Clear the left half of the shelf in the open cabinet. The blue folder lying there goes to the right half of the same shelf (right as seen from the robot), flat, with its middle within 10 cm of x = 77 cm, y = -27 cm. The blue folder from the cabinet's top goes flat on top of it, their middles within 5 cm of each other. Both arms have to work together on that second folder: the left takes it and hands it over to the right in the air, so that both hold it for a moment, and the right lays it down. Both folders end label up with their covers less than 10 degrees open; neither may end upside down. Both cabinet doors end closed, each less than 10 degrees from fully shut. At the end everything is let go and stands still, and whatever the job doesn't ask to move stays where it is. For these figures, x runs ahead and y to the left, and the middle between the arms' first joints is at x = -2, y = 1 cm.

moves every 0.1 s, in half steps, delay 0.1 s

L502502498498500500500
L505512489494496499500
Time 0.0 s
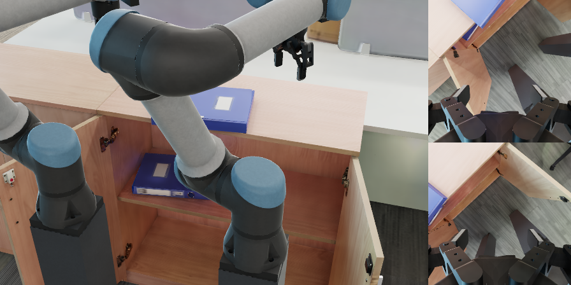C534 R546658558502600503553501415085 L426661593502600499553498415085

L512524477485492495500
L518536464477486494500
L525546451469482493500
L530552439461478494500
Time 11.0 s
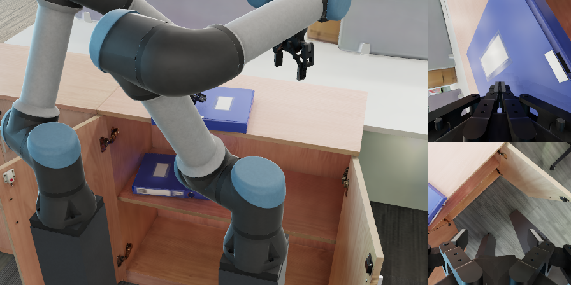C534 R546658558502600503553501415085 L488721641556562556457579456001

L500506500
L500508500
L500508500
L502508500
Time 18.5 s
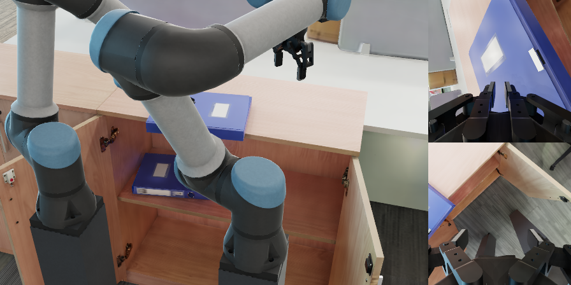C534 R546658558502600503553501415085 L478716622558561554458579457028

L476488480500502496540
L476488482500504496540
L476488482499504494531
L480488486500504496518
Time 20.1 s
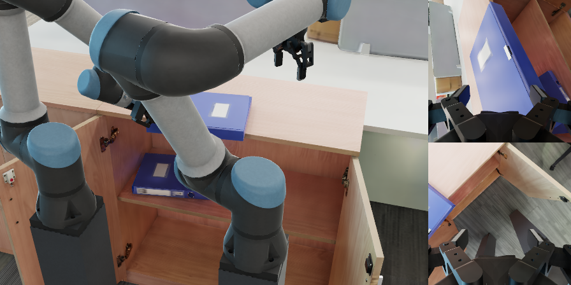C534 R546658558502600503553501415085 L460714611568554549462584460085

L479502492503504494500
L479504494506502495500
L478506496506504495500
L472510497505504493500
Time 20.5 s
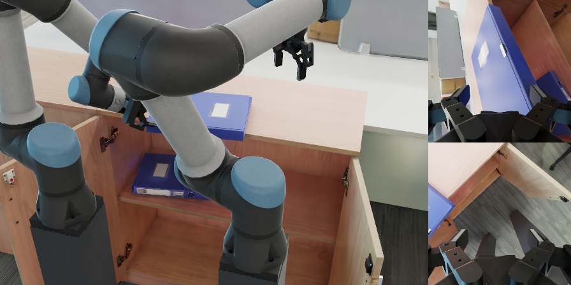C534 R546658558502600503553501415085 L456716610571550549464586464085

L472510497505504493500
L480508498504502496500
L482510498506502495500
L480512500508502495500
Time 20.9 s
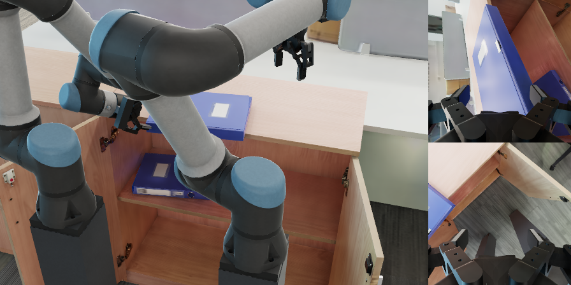C534 R546658558502600503553501415085 L452718609574547549466588467085

L472516501509504493500
L474514501507504493500
L476514500505502493500
L482510500506502495500
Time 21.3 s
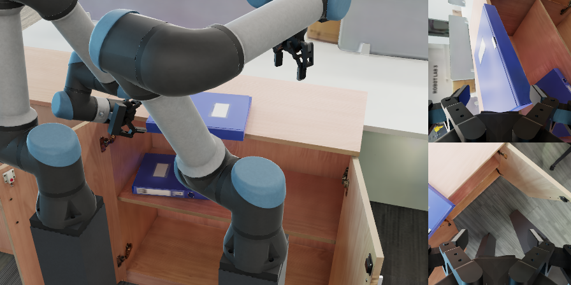C534 R546658558502600503553501415085 L448720609576541550469591472085

L484510502506502497500
L484510504506502497500
L484510504506500497500
L484508504506502495500
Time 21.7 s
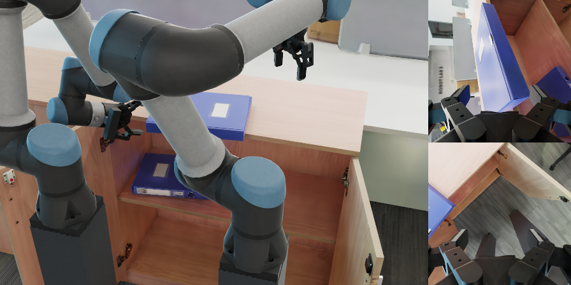C534 R546658558502600503553501415085 L444722610578538551471593476085

L488508501504502498500
L488508503504502498500
L490506503
L490504503504500498500
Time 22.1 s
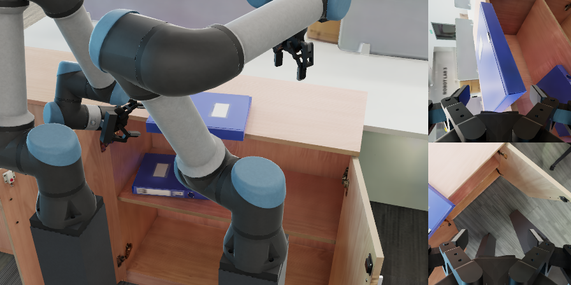C534 R546658558502600503553501415085 L442724610579536551472593478085

L492504503504500498500
L492504503
L492504503504502498500
L494502501
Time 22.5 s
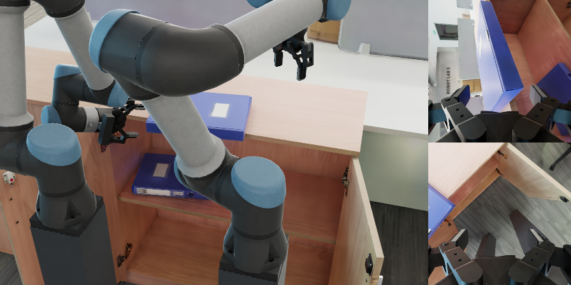C534 R546658558502600503553501415085 L441725610579533551473594480085

L494502503
L496502502
L494502505502500498500
L496500504
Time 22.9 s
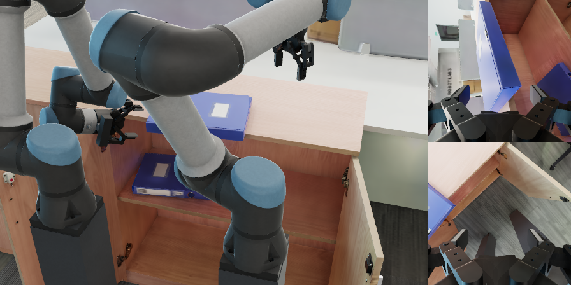C534 R546658558502600503553501415085 L440726610580533551474595481085

L496500502504500498500
L496500502
L496502502
L496502502
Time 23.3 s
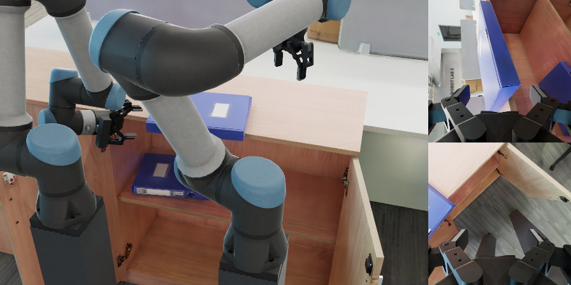C534 R546658558502600503553501415085 L439726610580531552475595482085

L496502502502502498500
L496500502
L496502504
L496500504
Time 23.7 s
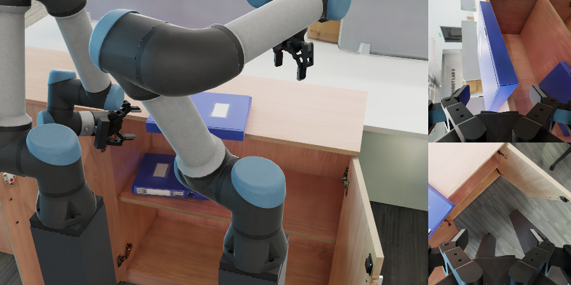C534 R546658558502600503553501415085 L438727610581530551475595483085

L498500504
L500496504
L500498504
hold
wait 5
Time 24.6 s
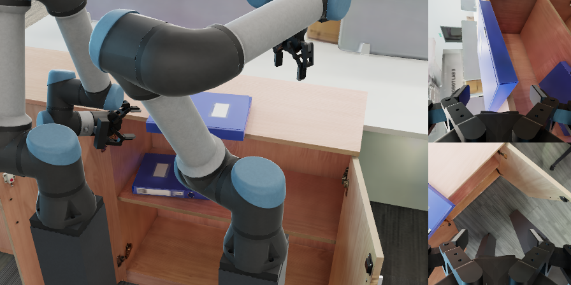C534 R546658558502600503553501415085 L438727611581530551475595483085

L502506502509500489500
L502516502516500478500
L502524502519500472500
L502526502515500472500
L507524505514500476500
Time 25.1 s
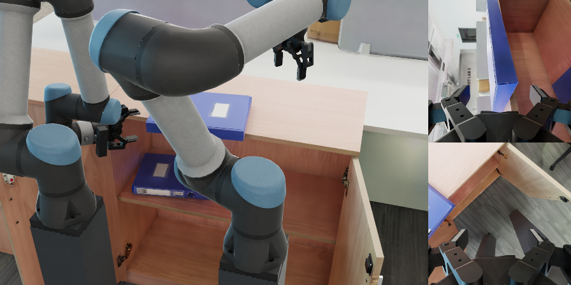C534 R546658558502600503553501415085 L438729612584514553488599493085

L511522507512500479500
L517514510507500489500
L519508510
L519502512
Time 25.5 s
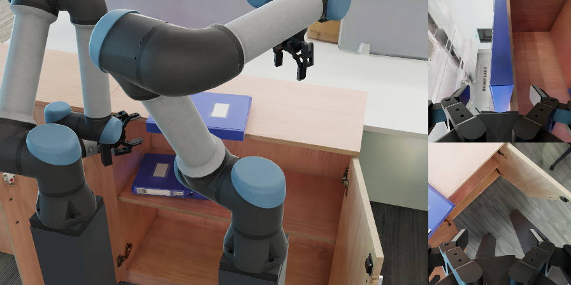C534 R546658558502600503553501415085 L441732614584501554499600500085

L519502510
L517500510
L515500509
L513500509
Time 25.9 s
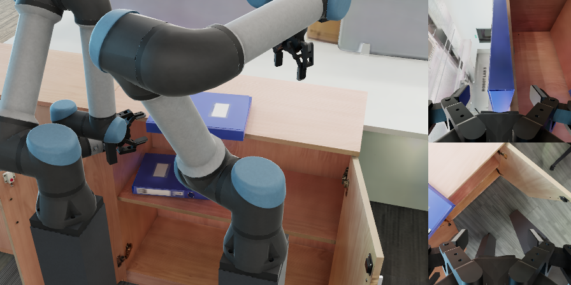C534 R546658558502600503553501415085 L444732616584501554499600500085

L513502509
L513502509
L511502507
L511502505500500498500
